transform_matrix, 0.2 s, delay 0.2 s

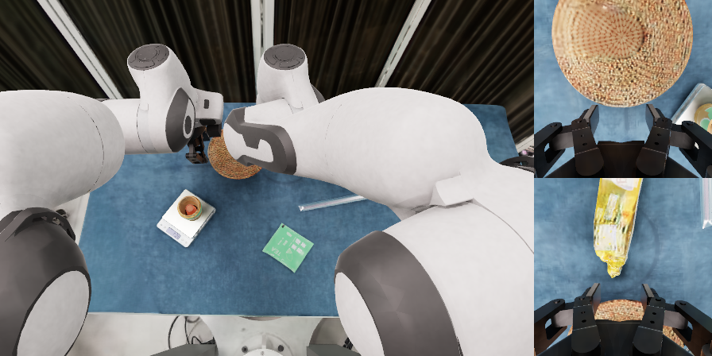R 575 -42 92, 0 5 -100, -100 2 0, 46. L 573 132 99, 1 -10 -100, -100 0 -1, 54. Camera 176 -30 851, 38 0 -92, 0 -100 0
right matrix: -0.023 -1.000 0.000 0.575 -0.999 0.023 0.049 -0.042 -0.049 0.001 -0.999 0.092; gripper: 0.046
left matrix: -0.005 -1.000 0.006 0.573 -0.995 0.004 -0.100 0.132 0.100 -0.007 -0.995 0.099; gripper: 0.054

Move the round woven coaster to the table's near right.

right matrix: -0.003 -1.000 -0.002 0.517 -0.994 0.003 0.108 -0.091 -0.108 0.002 -0.994 0.105
left matrix: -0.004 -1.000 -0.002 0.518 -0.994 0.005 -0.107 0.058 0.107 0.001 -0.994 0.104
